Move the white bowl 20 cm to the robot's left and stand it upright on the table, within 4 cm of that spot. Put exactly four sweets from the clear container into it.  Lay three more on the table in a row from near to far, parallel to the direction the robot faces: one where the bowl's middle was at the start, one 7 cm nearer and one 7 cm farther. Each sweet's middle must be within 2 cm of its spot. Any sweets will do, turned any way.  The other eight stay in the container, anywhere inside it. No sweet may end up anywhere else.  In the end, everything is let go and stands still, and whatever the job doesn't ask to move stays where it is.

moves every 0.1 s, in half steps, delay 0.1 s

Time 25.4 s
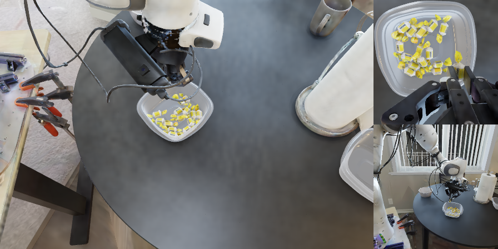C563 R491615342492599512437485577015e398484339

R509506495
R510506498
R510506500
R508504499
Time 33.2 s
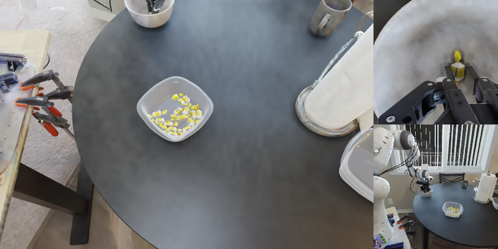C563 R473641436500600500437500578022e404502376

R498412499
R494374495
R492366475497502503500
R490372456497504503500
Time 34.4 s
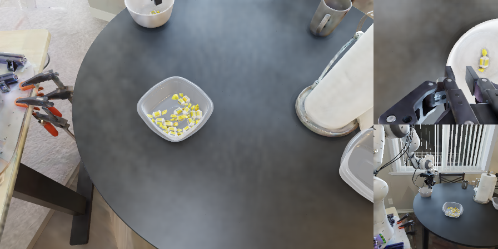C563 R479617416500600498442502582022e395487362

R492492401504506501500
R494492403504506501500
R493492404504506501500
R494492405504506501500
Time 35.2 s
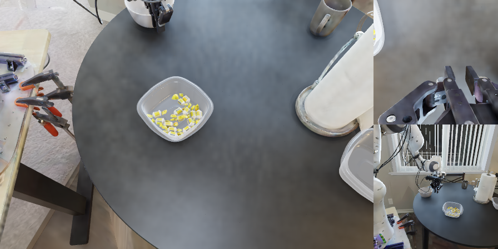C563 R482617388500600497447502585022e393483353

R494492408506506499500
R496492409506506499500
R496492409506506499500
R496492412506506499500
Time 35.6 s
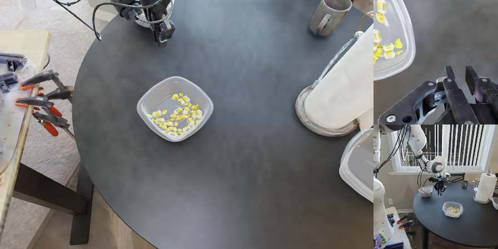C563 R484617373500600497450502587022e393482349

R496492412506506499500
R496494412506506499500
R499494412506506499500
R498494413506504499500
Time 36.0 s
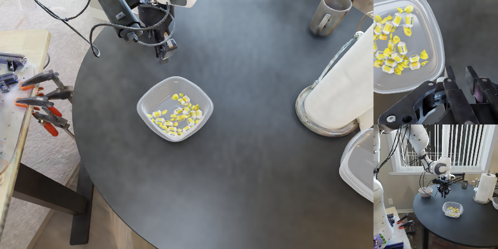C563 R486617360499600497453502588022e393481346

R497492441506504499500
R495494449506502499500
R494494457506502499500
R496494458506502499500
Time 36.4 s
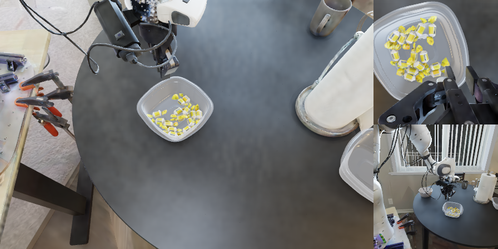C563 R487617349499600497455502589022e393481343

R495494465506502499500
R494494469
R494494475
R495496478
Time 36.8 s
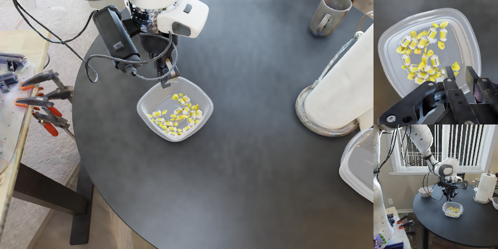C563 R488617343499600497456502590022e393481341

R495496481
R495496481
R497496482
R497496482
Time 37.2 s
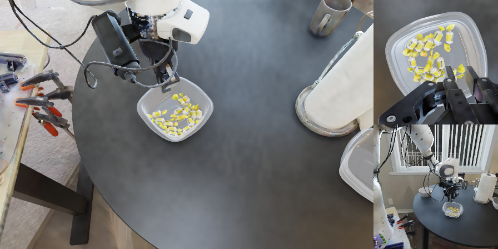C563 R488617339499600498456502590022e394481341

R497496487
R498496493
R496496499
R496496502
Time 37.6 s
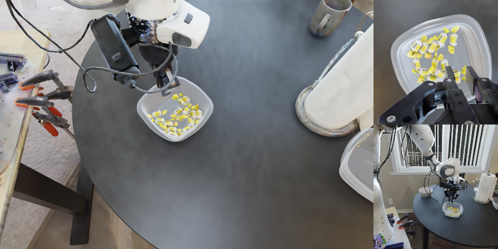C563 R488617337499600498456502590022e394481340

R496496502
R496496502
R497496500
R497496500
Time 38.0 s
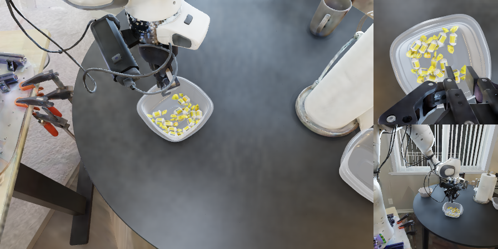C563 R488617337499600499456501590022e394481340

R496496502
R496496502
R495498503
R495498503
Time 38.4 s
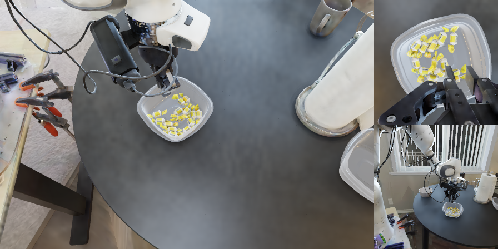C563 R488616337500600500456500590022e393481340

R495500503
hold
hold
hold
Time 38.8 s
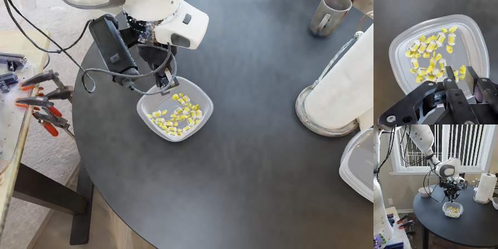C563 R488616338499600500456500590022e393481340

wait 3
R501520498500504500500
R503540497500506500500
R504562495498510499500
R505582494498514499500
R508594493498516499500
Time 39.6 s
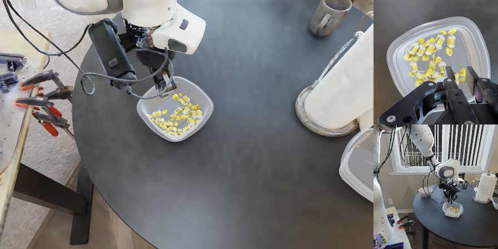C563 R487620337500600500458500591022e394482340

R509596495499516502500
R511574499499512502500
R513566500499508502500
R517558504
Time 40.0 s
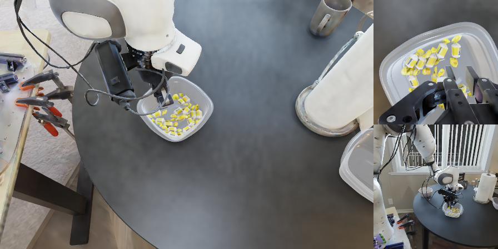C563 R486631336500600500463500593022e401486341

R519552505
R519548508
R521544506
R521538506
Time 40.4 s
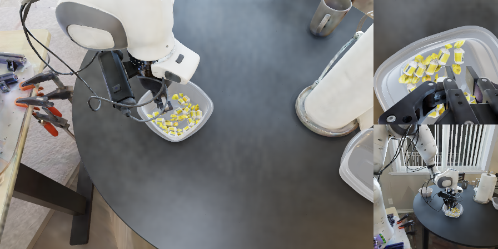C563 R485636336500600499464501593022e404488342

R521534506
R521530506
R519530508
R517530508
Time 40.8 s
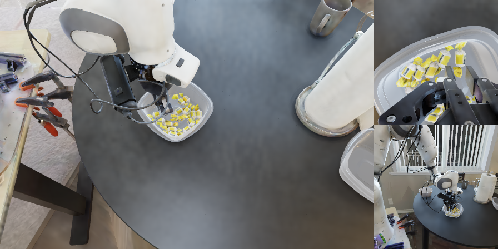C563 R485638336500600499464501593022e406489342

R517530508
R514530508
R514530508
R514528508
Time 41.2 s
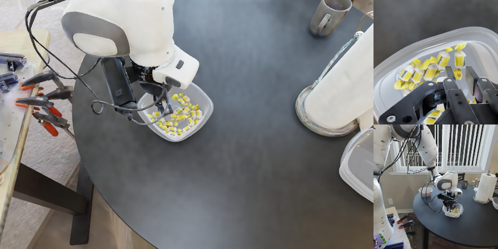C563 R485640336500600499464501593022e407490343

R515524507
R515520507
R516518505
R516516505
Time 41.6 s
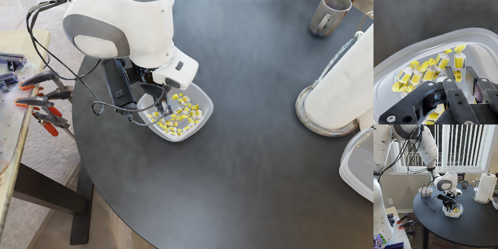C563 R485641337500600499464501593022e408491343

R515516504
R512514502
R507508501
R503502500
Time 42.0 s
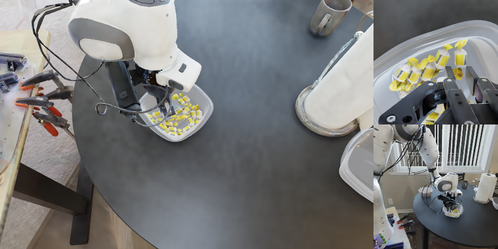C563 R487643337500600500464500593022e409492342

hold
R497496500
R497496500
R497496500
R497496500
R497496500
R497496500
R497496500
R497496500
R497496500
R497496500
R497496500
R497496500
R496496499
R496498499
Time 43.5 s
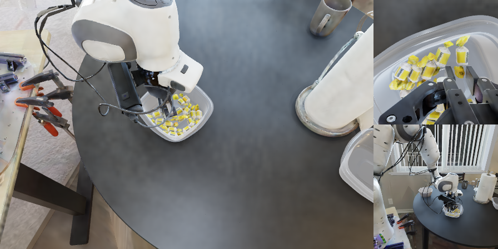C563 R487644337500600500465500594022e410493342

R494500501
R493500499
R493500499
R496500499
hold
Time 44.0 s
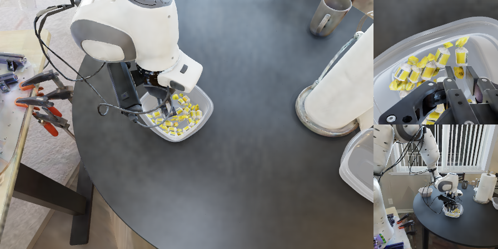C563 R487644337500600500465500594022e410493342

hold
hold
R500500500500500500479
R500500500500500500479
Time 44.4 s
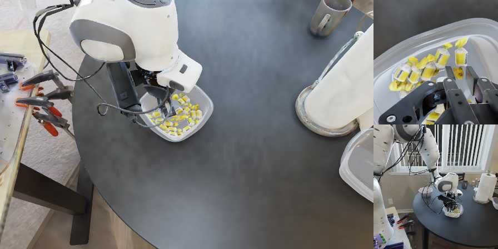C563 R487643337500600500465500594021e410493342

R500500500500500500481
R500500500500500500490
R500500500500500500490
R500500500500500500490
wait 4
R500480500
R500462500
R500428500
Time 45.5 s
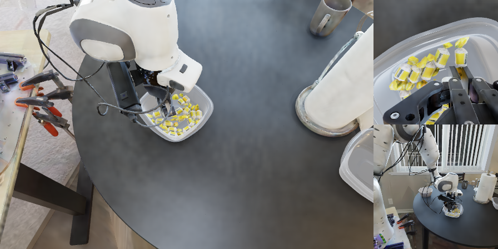C563 R487643337500600500465500594011e409492342

R497400497
R495380496
R492372494
R490388497
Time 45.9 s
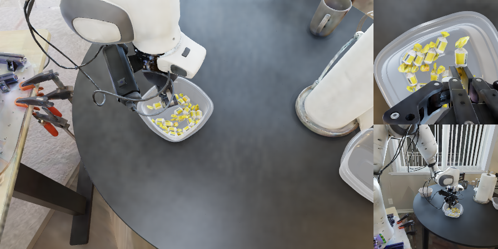C563 R488630338501600500464500593011e402487341

R488408498
R488444498
R490474497
R493496497
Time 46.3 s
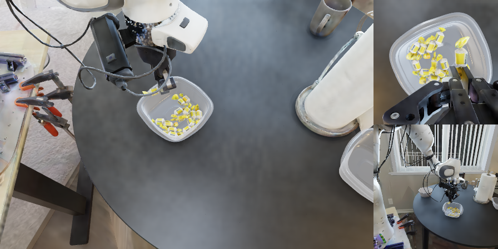C563 R488616338501600500464500593011e393481340

R495504496
R497506497
hold
hold
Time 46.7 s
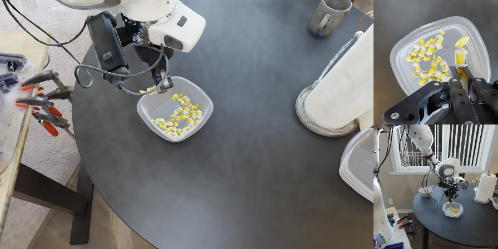C563 R487616337500600500465500594011e392480340

R504502498
R504502498
R506502499
R506502499
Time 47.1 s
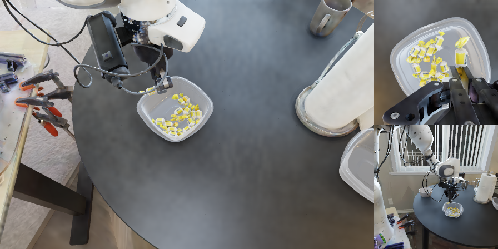C563 R486616337500600500465500594011e392480340

R506502499
R506502499
R506502499
R506500499
R504500501
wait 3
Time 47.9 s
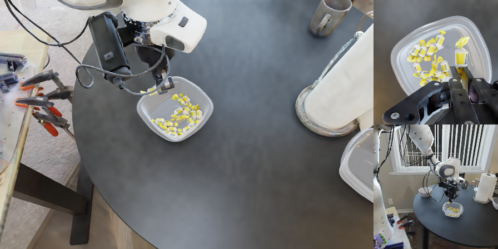C563 R487616337500600500465500594011e392481340

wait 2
R496500525
R494498549
R489498574
R487498590
R483498594
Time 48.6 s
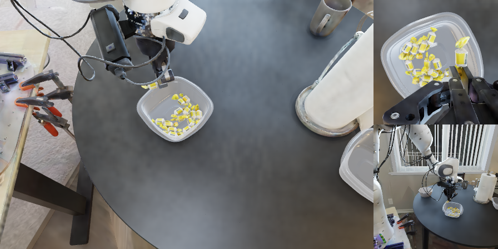C563 R487616343500600499465500594011e392481341

R481498593
R481496590
R481496587
R481494587
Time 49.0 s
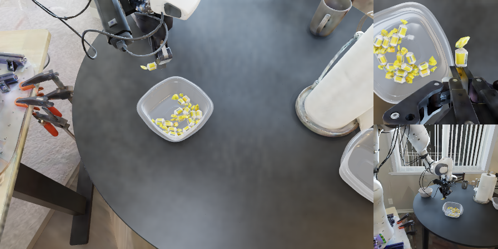C563 R485617358499600499465500594011e392481345

R481494587
R482494589
R484494590
R485494588
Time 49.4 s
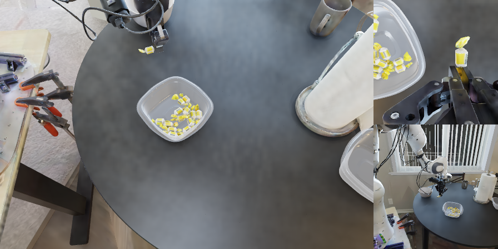C563 R483616371500600499465500594011e391481348

R485496588
R487498590
R487500590
R488502591
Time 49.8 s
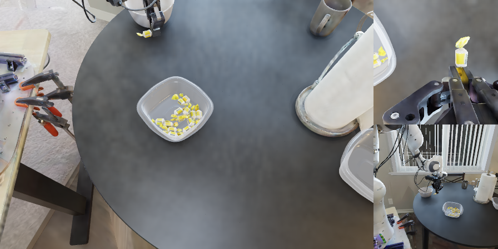C563 R480615385500600500465500594011e390481351

R490502589
R491504591
R491504591
R491504591
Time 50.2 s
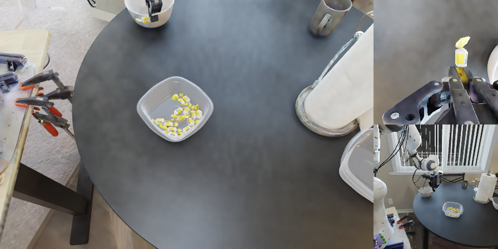C563 R478615398500600500465500594011e391482355

R490502592
R490502592
R490502592
R490506592
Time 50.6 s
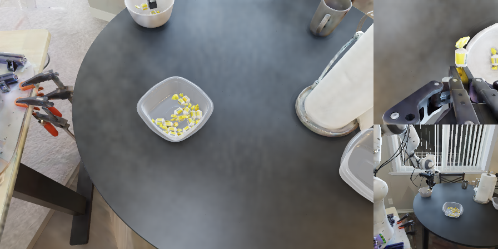C563 R476615412500600500465500594011e392484360

R490510592
R491524588
R493536585
R494558567
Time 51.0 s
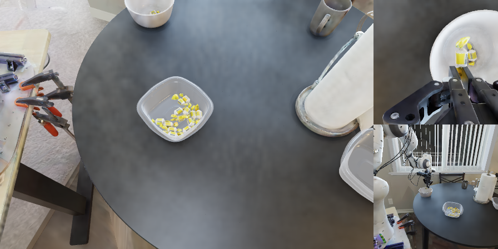C563 R474616425500600500465500594011e394487365

R500574551
R502562532
R508560522
R510554516
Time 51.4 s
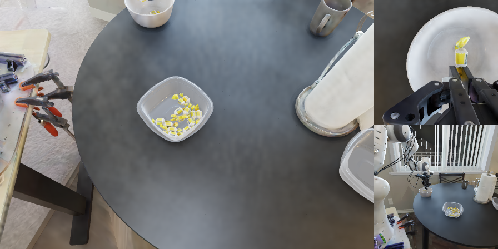C563 R472625431498600498465501594011e398493370

R510546513
R508542512505500497490
R507536511505500497490
R507532511505500497490
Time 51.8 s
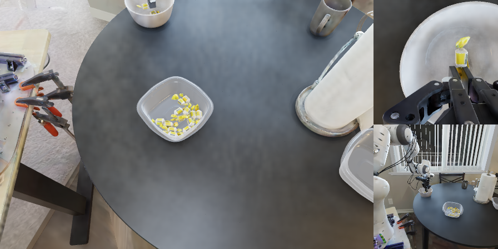C563 R473632432498600498465501594011e401496372

R507526511
R507524511
R507522511
R507522511
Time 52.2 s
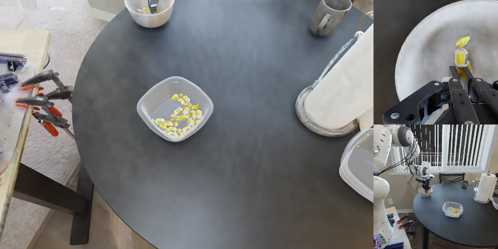C563 R473635432498600498465501594011e402498373

R505522509
R507518508
R507512508
R507506508
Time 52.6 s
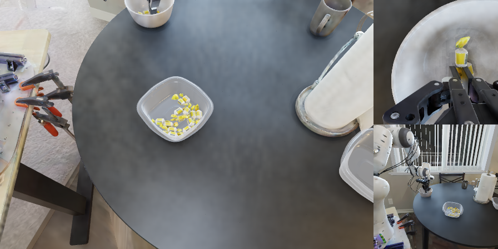C563 R473638432498600498465501594011e403499374

R507504508
R507502508
R503504505
R500504503
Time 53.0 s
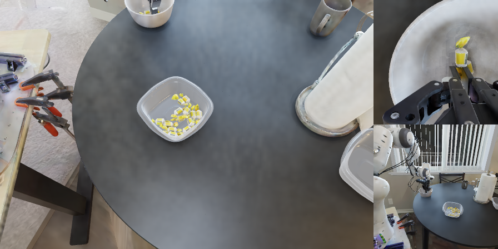C563 R474638433499600499465501594011e403500374

hold
hold
hold
R497498497
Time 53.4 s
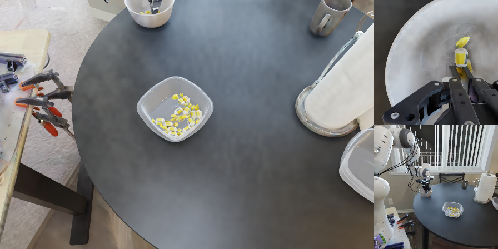C563 R474639433500600500465500594011e404500374

R497498497
R497498497
R497498497
R497498497
R497498497
R498498499
R498496499
R498496499
R498496499
R498496499
R498496499
R498496499
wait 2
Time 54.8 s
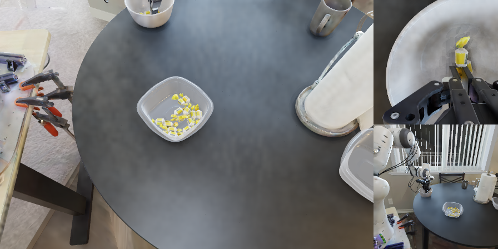C563 R474639433500600500465500594011e404500374

hold
hold
hold
hold
R500498500498500499515
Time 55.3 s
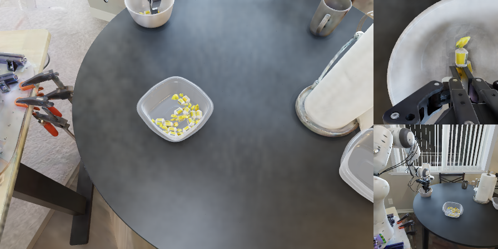C563 R474638433500600500465500594011e404499374

R500496500498500499515
R500480500500500500515
R499464502500500500506
R498426499
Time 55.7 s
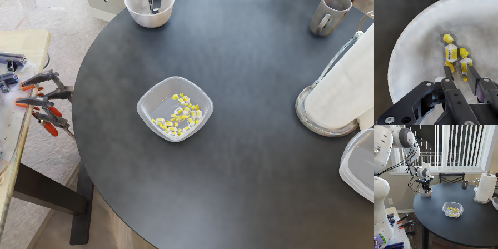C563 R474637433500600500465500594026e403499373

R497394495
R496388476497496503500
R496394458497494503500
R499422435498492506500
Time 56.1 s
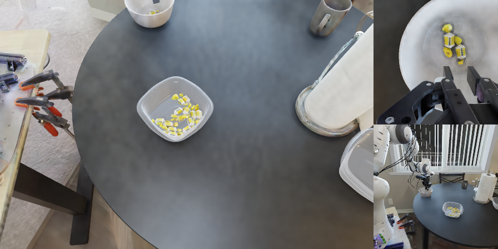C563 R476625433502600501465500594026e399493370

R501448419498488506500
R503472410498486506500
R504486409498486506500
R506494410499486507500
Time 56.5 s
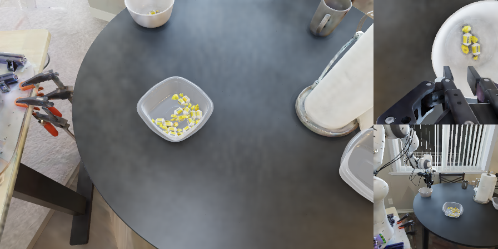C563 R478616422502600500462501592026e395488363

R506496413501486506500
R511496414502484504500
R511496416502486504500
R513496418503486503500
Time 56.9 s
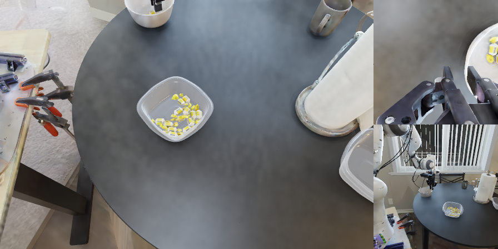C563 R480616408501600498457502590026e394485358

R514496419504486501500
R517496419504486501500
R520498418504486501500
R520496418504486501500
